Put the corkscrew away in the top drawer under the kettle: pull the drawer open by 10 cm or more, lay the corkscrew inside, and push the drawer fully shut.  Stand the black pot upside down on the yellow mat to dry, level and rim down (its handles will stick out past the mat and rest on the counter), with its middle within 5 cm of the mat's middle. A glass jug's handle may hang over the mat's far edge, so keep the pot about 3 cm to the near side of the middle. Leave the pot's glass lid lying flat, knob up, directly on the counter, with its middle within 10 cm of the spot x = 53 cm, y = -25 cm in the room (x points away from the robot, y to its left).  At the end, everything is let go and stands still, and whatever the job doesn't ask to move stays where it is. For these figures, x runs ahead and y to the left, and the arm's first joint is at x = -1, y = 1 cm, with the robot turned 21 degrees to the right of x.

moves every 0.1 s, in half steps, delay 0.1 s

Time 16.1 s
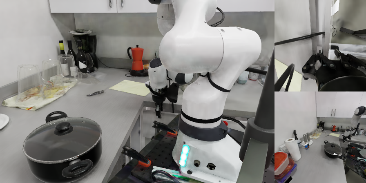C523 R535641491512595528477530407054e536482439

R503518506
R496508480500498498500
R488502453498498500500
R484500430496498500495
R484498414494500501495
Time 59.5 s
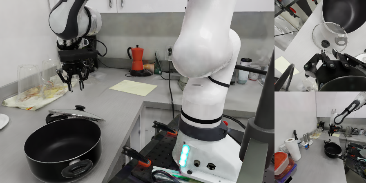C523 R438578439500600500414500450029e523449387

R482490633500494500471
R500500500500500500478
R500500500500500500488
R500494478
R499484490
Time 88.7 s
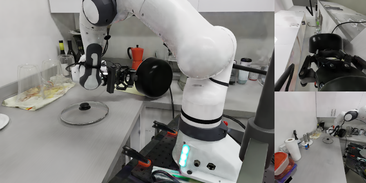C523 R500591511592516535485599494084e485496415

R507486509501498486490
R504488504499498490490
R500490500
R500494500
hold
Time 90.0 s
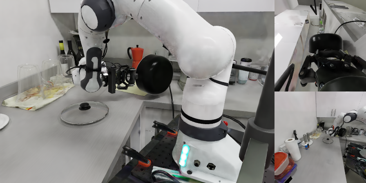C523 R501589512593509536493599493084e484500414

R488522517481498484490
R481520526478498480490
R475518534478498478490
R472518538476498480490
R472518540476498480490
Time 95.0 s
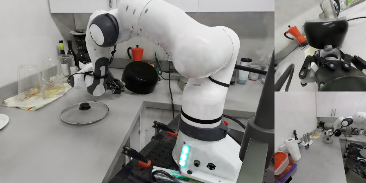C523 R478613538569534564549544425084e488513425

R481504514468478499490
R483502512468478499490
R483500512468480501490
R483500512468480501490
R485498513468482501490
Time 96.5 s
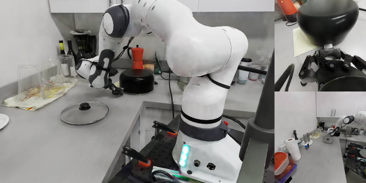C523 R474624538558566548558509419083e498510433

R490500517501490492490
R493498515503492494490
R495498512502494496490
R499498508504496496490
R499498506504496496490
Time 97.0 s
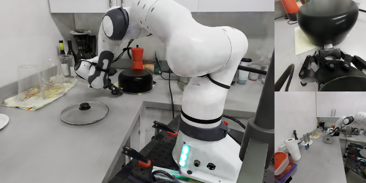C523 R473625539558565549560507420083e497512433

R499498506504496496490
R499498506
R501498506
R502498504
R502498504
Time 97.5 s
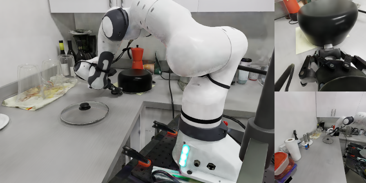C523 R472625540558564551562506422083e497513433

R504498504
R504498502
R504498502
R504498502
R504498502502502502514
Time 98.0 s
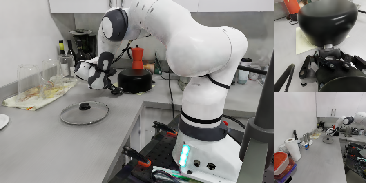C523 R472625540558563551562507422083e497513433

R504498502500502502505
R504498500500502502505
hold
R500498496
R499500494
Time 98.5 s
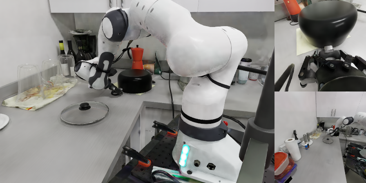C523 R473624541558563552562508422088e497513433

R499500494
R499500494
R499500494
R499500494
R488486483
R478472474
R469456465
R464444456
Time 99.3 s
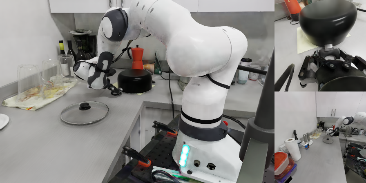C523 R470623540557564552562509422088e496512432

R459442466496488498489
R460444476494478495489
R468456495490464495478
R475466514488454495487
R481472526488448495474
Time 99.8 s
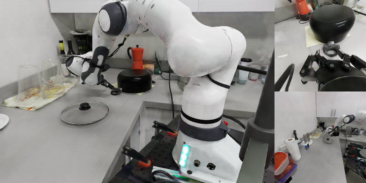C523 R459616539549565558572507431064e496507430

R485476533486446495485
R488478539488446495472
R488480545488448495482
R495486554490460495477
R502492562492472495483
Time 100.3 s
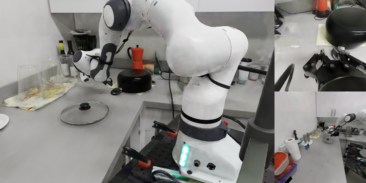C523 R454613548531568566589503455033e500505433

R503498573496482496486
R499508580498488498493
R494520584498492500487
R492526588496494502492
R490524565498496502494
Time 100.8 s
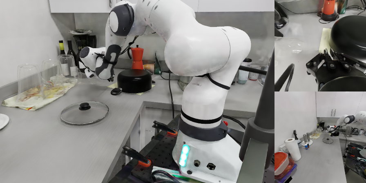C523 R456612561528569567592501461011e503511437

R492520543
R492514521
R489508509
R490504503
R494502501
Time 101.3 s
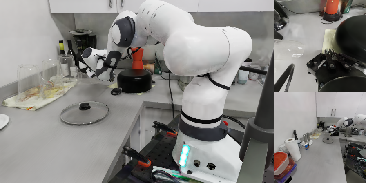C523 R456614567527569567592502461011e505521439

hold
hold
hold
hold
hold
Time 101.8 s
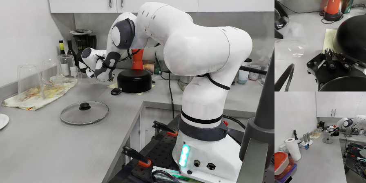C523 R455614567527569567592502462011e505523439

hold
R502506500
R504510502
R504514504
R503516506
R503518508
R503516508
R503516510
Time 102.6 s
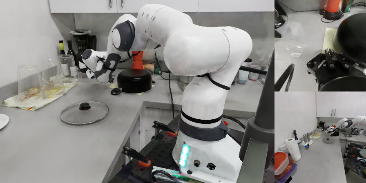C523 R456617567527569567592501462011e505525439

R503516510
R501514510
R501516508
R499518508
R499514508
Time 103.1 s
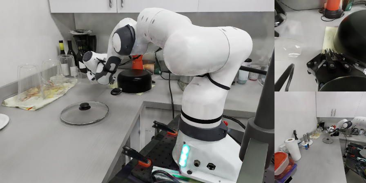C523 R456620568527570567592501461011e505529439

R499514506
R499514506
R499516506
R499516506
R499518506
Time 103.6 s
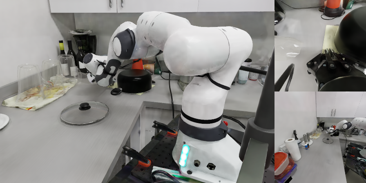C523 R456623568527570567592501461011e505532439

R499518506
R499514506
R500514502
R500514500
R500514500
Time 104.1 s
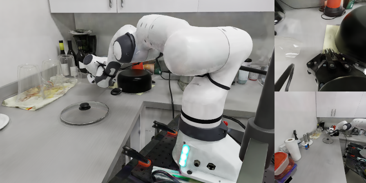C523 R456623569527569567592501461011e505535439

R500514498
R500514498
R500500500
hold
hold
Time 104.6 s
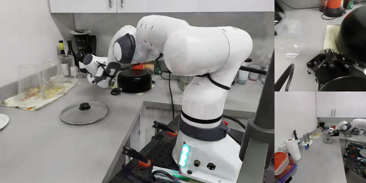C523 R456623569527569567592501462011e505536439

hold
hold
R500502500
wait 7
R500514500
R500516500
R503516494
R505514488
R508514481
R510514477
R513512471
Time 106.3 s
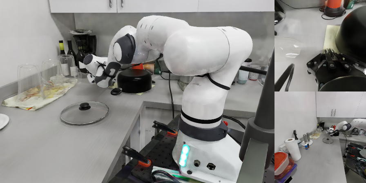C523 R456623569526569567593502462011e505535439

R515512465
R518512459
R520512456
R518514457
R518514457
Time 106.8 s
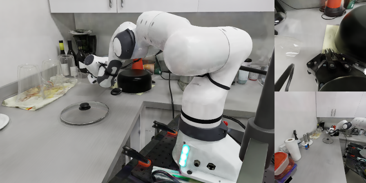C523 R457623567525569568593502463010e505530439

R520514456
R518512459
R517512463
R515508467
R513508471
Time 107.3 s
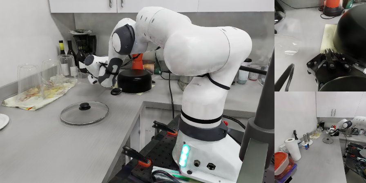C523 R458623565526569568593502463010e505526439

R513510473
R500500500500500500500
hold
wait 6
R495488510
R490474519498500498500
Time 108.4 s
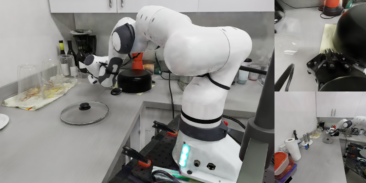C523 R458623565526569567593502463010e505526439

R483468529498494496500
R479466534501490492500
R473476536507480489510
R471488533509472485510
R467494533512466483514
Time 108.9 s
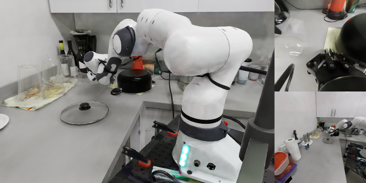C523 R454619569523569569595497470021e505530439

R464494537516460481505
R473490532515470485500
R482488524513480491500
R486486517511488495500
R489482513508492497500
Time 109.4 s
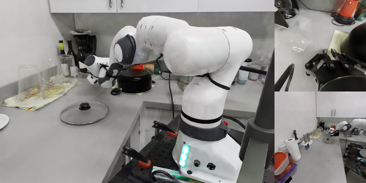C523 R451621572517565574598492485026e506536439

R491482511508494497500
R493484511506496497500
R493488507506496499500
R496494504
hold
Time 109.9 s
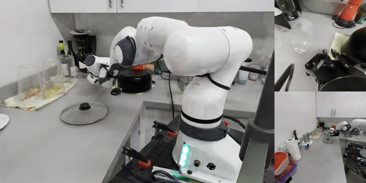C523 R450619574516562577599491488026e506537439

hold
hold
hold
hold
hold
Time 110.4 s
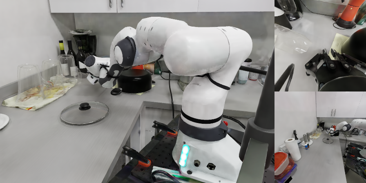C523 R450619574515562577599491488026e506537439

hold
hold
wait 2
R503504494
R505510490
R507510489
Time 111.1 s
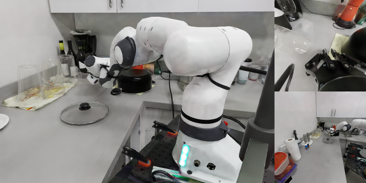C523 R450619574516561577599491487026e506537439

R507512487
R507510485
R505504486
R505504488
R503504488
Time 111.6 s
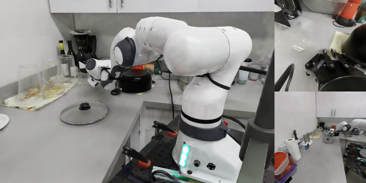C523 R451623572516561578599491487026e506537439

R503506490
R503508492
R503512492
R503518492
R503518492
R503518492
R503518492
R503518492
R503518492
R500500500500500500500
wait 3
R502502496
R505504490
R507504485498502500500
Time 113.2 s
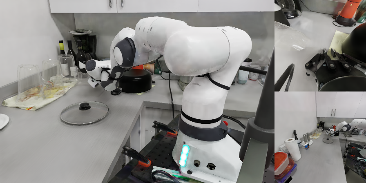C523 R451623572516560578599491487026e505537439

R510504479496504500500
R515504473494506499500
R517504469494508499500
R519504466492510499495
R519504464492512499495
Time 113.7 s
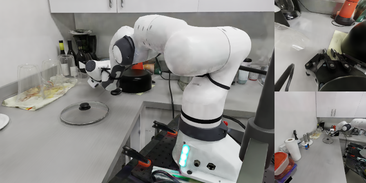C523 R452623571517560578599493484025e504534438

R522504462490512497494
R524504462490512497500
R524504460490514497500
R526504460490514497500
R521504464490512497500
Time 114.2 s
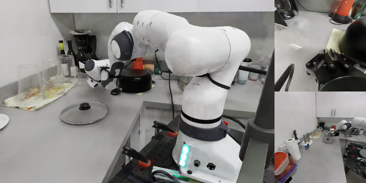C523 R453623568520561576598493480019e503529438

R521504464490512497500
R522504462490512497500
R519504464490512497500
R517504467490510497500
R513504471492508497500
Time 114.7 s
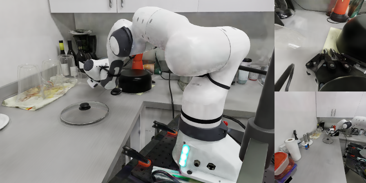C523 R455623566523562575597492477019e502527438

R512504475492508497500
R510504475492506499500
R510504477492506499500
R510504477492506499500
R508504477492506499500
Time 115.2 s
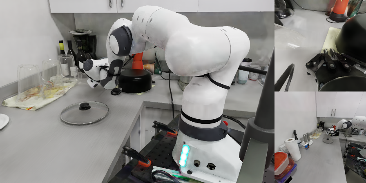C523 R455623565523563574597492476019e502525437

R508504479494506497500
R506504482494504497500
R503504488
R501504494
R500504496
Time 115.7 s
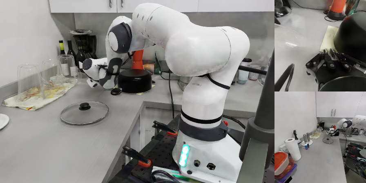C523 R456623563526564572596491473019e501523437

hold
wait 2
R495490506
R493478513500498502500
R487478527504498504508
R482478541507496507508
